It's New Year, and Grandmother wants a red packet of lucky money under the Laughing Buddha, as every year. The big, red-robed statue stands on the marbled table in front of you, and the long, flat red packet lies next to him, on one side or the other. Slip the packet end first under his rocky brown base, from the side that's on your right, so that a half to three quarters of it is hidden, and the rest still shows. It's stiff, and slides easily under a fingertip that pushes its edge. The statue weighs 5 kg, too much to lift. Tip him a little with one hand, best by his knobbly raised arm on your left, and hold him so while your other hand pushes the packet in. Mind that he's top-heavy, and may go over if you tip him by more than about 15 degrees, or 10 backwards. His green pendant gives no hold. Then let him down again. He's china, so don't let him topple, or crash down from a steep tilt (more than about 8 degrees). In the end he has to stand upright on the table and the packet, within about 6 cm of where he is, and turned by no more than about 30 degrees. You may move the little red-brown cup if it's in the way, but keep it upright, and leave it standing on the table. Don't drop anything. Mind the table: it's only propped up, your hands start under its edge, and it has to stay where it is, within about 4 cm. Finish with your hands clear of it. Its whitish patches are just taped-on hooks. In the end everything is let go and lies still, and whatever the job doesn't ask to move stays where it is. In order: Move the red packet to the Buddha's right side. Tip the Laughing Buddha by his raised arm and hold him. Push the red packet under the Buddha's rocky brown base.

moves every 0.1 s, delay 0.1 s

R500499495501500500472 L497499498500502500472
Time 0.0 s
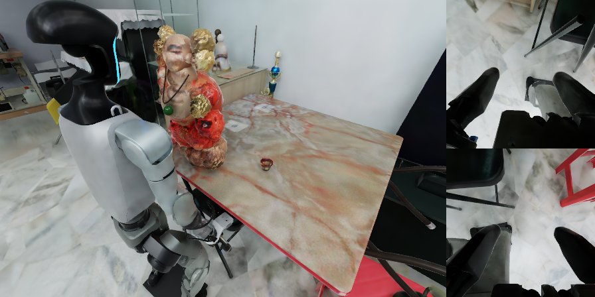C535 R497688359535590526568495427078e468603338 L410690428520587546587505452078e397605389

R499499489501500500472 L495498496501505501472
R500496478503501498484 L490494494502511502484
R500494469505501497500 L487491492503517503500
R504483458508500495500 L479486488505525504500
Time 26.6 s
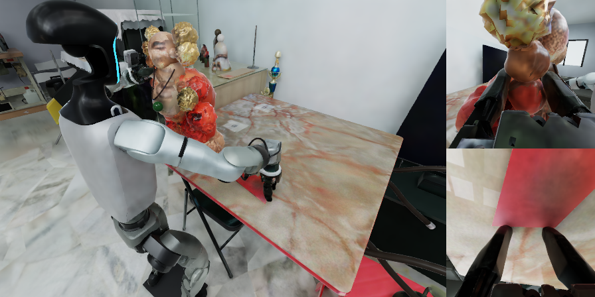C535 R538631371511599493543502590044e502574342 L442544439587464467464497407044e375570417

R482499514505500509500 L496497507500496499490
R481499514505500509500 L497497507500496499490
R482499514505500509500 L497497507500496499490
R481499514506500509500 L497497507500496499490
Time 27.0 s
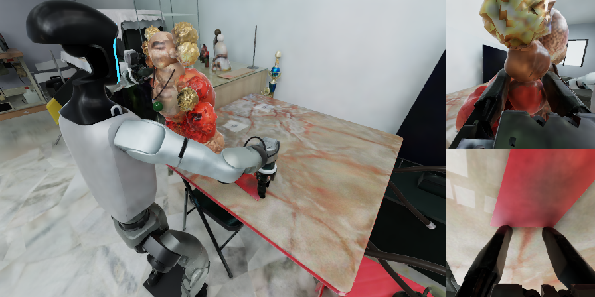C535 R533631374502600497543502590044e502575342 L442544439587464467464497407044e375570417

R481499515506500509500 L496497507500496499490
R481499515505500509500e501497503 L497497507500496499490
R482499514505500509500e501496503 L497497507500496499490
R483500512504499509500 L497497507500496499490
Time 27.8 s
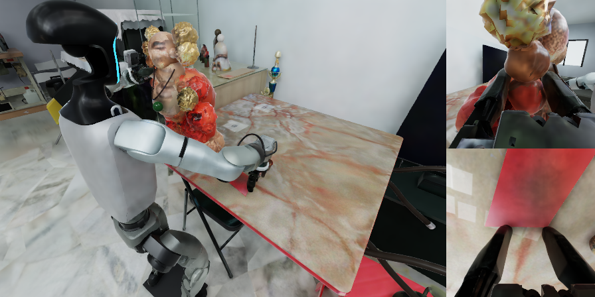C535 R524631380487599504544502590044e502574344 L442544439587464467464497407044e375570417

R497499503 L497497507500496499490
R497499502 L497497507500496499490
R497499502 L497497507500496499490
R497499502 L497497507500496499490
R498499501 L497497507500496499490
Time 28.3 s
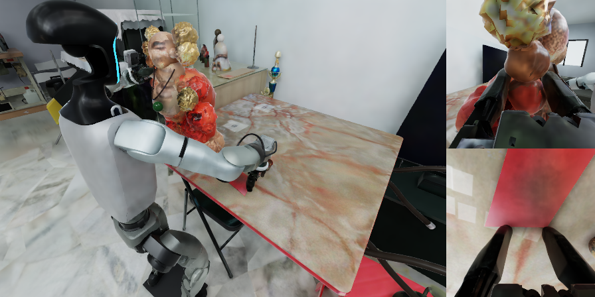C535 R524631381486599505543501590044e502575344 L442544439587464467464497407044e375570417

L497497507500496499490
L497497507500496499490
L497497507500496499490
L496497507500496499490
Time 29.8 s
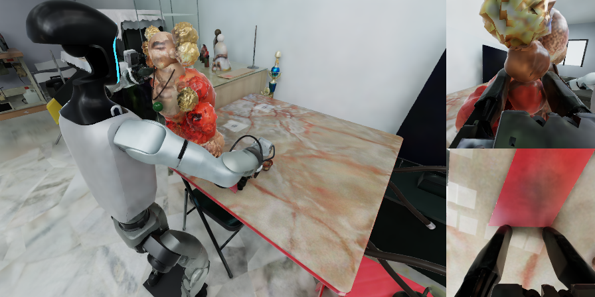C535 R514631383471595513545502589044e501576341 L442544439587464467464497407044e375570417

R480501509505500510500 L496497508500496499490
R483501509505500509500 L497497508500496499490
R485500509505500508500 L496497508500496499490
R490501506503500505500 L496497508500495499490
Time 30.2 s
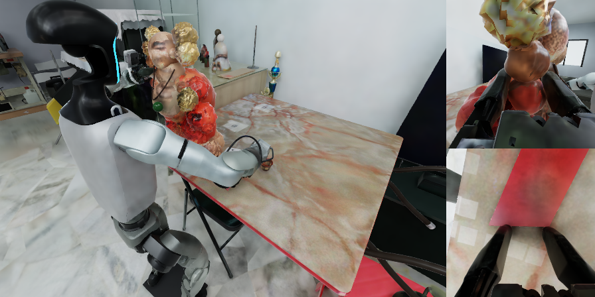C535 R508631386461590518545502589044e501576341 L442544439587464467464497407044e375570417

R494500504502500504500 L496497508500496499490
R497500503 L496497508500496499490
R498500502 L496497508500495499490
L496497508500495499490
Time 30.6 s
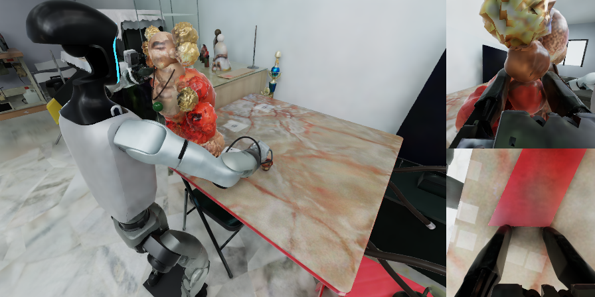C535 R507631387458589520545502589044e501577342 L442544439587464467464497407043e375570417

L496497508500496499490
L497497508500496499490
L497497508500496499490
L496497508500495499490
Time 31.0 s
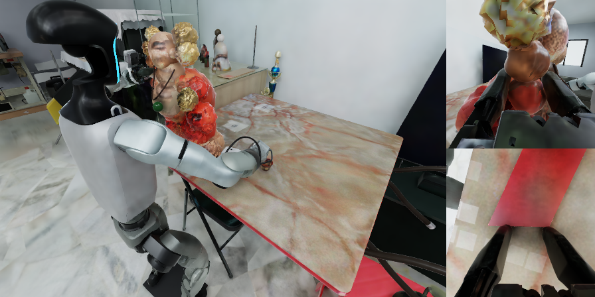C535 R507631387458588520545502589044e501577342 L442544439587464467464497407043e375570417

L496497508500495499490
L496497508500496499490
L497497508500496499490
L497497508500495499490
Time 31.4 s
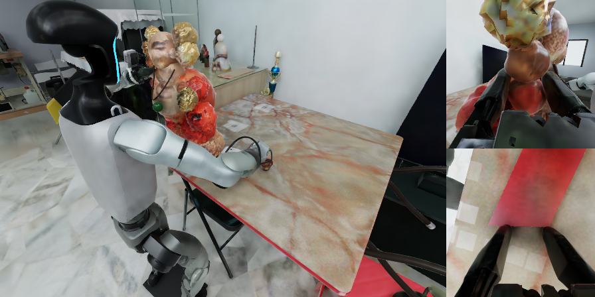C535 R507631387458588520545502589044e501577342 L442544439587464467464497407043e375570416

L496497508500495499490
L496497508500496499490
L496497508500496499490
L496497508500495499490
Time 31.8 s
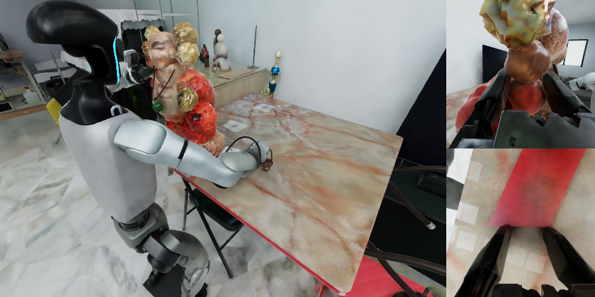C535 R507631387458588520545502589044e501577342 L442544439587464467464497407043e375570417

R503496498 L497497507500495499490
R505492497 L498497507500496499490
R510482493501502501500 L501497506500496500490
R515473489502504501500 L503497505501495501490
R510466481509515508500 L505496503502495502490
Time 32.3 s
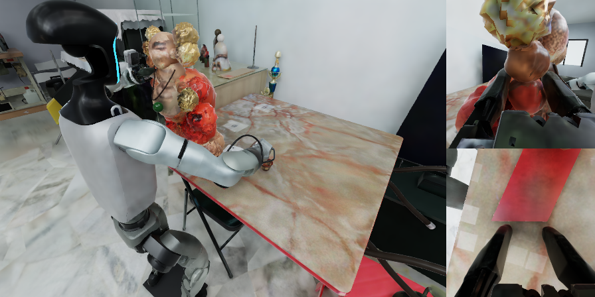C535 R510626385457588521547501588044e501575337 L443543438588465467464497407043e375570417

R504464474514524514500 L507496501502496502490
R497462475519530517500e494474440 L506496502502496502490
R495460483522531517500e489469446 L506496502502496502490
R493466488520527516500 L505496503502495502490
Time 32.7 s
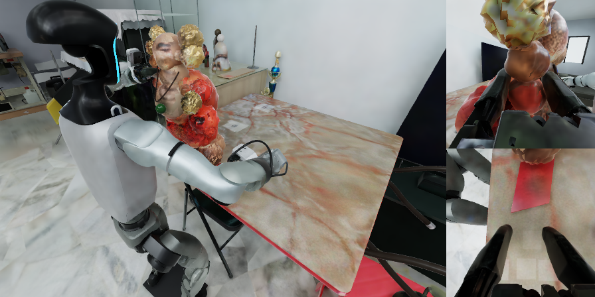C535 R511617372455575548575502567044e500568321 L446543436589468466464498407043e376569417

R494469494519523513500 L504496503502495502490
R499474499515515507500 L502496505502495502490
R501481500511510504500 L501496505502496501490
R503488502506505501500 L500496505502496500490
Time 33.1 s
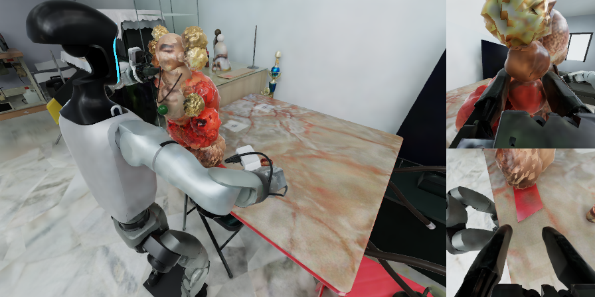C535 R509609369460558571588503548044e496561310 L448543436590471467465498406043e376568417

R502494500502502500500 L500496504502497500490
R501497500 L499496504502497500490
L499496504502497499490
R501500498 L498496504502497499490
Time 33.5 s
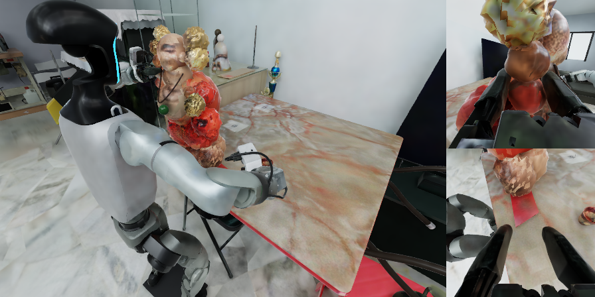C535 R509608370461557572588502547044e496561310 L449543436590472467465498406043e376568417

R501500498 L497496504502497499490
L497496504502497499490
L497496504502497499490
L498496504501497499490
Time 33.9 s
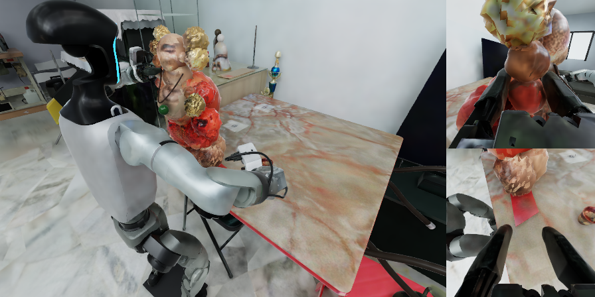C535 R509608369461558572588502547044e496560310 L449543436590472467465498406043e376568417

L498496504501497499490
L498496504501498499490
L498496504
L498496504
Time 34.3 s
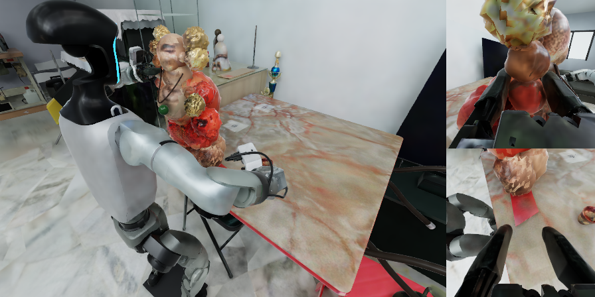C535 R509608369461558572588502547044e496560310 L449543436591473467466498406043e376568417

L498496504
L498496504
L498496503
L498496503
L498496503
L498496503
L498496503
L498496503501498498529
L498496503501498498529
L500499499500500500521
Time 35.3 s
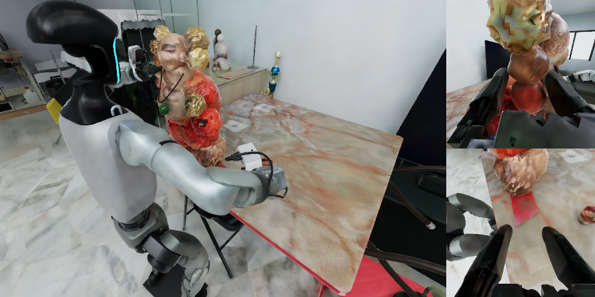C535 R509608369461558572588502547044e496560310 L448541438591471471470501405067e376568417

L502503497498502501505
L497504498499500501500
L493504498499499501500
L481505501500494500500
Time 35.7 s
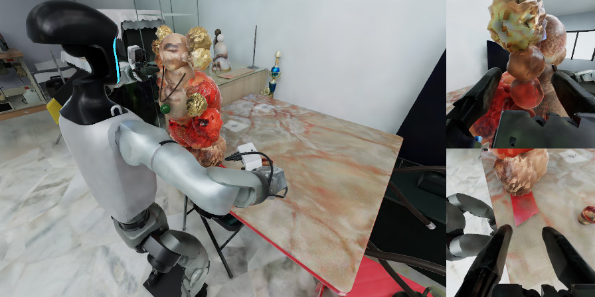C535 R509608369461558572588502547044e496560310 L447543438592473472471498404072e373567415

L471504503501490499500
L462504505502486499500
L458500505503485498500
L462496503504486497500
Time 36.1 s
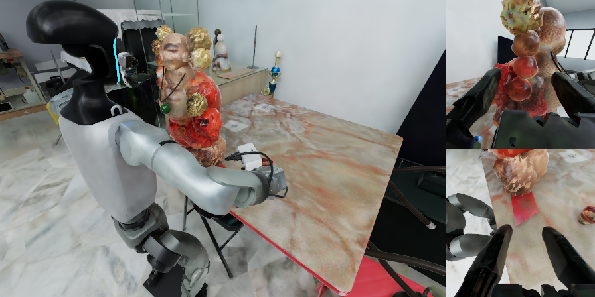C535 R509608369461558572588502547044e496560310 L434550441597477489487494401072e365567407

L467491502506488497500e486511478
L478489501506492497500e493512486
L485498502504494500500
L493501501502497501500
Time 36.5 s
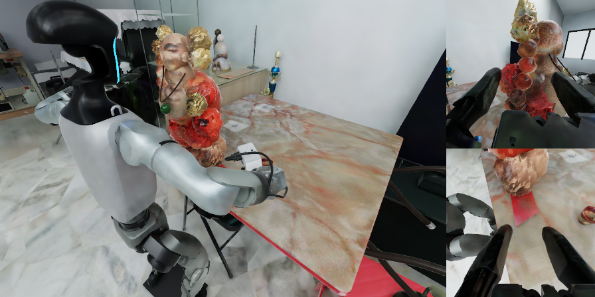C535 R509608369461558572588502547044e496560310 L425548442596473499499499400072e360568401

L497502500
L499502499
L499503499
L499504500
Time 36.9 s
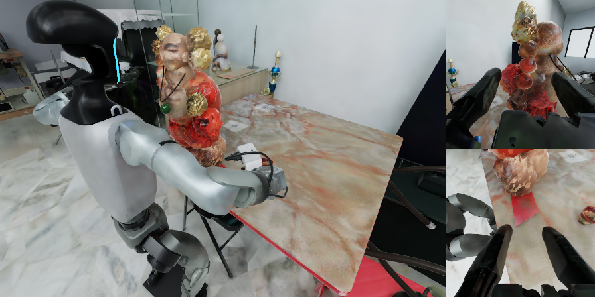C535 R509608369461558572588502547044e496560310 L424548442596473500500500400072e359568400

L500504500
L500503500
hold
hold
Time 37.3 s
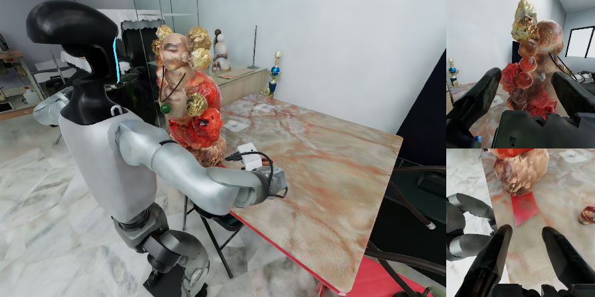C535 R509608369461558572588502547044e496560310 L424548442597474500500500400072e359569400

hold
hold
hold
hold
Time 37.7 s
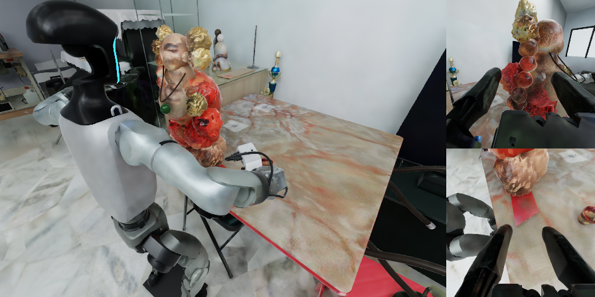C535 R509608369461558572588502547044e496560310 L424548442597474500500500400072e359569399

hold
hold
hold
hold
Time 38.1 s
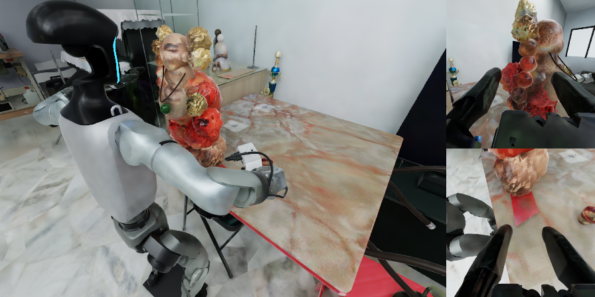C535 R509608369461558572588502547044e496560310 L424548442597474500500500400072e359569399

hold
hold
hold
hold
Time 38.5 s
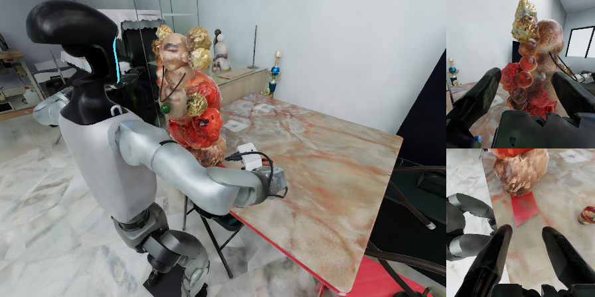C535 R509608369461558572588502547044e496560310 L424549442597474500500500400072e359569399

done
